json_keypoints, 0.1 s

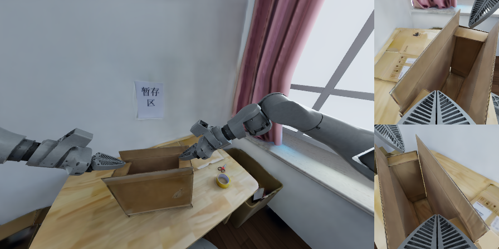R 403 50 380, 19 68 -71, 96 -28 -1, 0. L 361 312 382, 40 -58 -71, -83 -56 -1, 0. Base. Camera 49 27 762, 87 0 -49, 0 -100 0
{"right": {"points": [380.7, -31.7, 464.6, 393.5, 53.2, 380.1, 412.8, 47.6, 379.8]}, "left": {"points": [313.3, 382.0, 466.7, 353.1, 306.8, 381.4, 369.7, 318.1, 381.6]}, "base": [0.0, 0.0, 0.000]}

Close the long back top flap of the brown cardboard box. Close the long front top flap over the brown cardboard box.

{"right": {"points": [383.9, -24.3, 495.5, 396.3, 60.2, 410.7, 415.5, 54.6, 410.3]}, "left": {"points": [310.4, 375.0, 501.0, 349.2, 298.9, 416.1, 365.9, 309.9, 416.3]}}
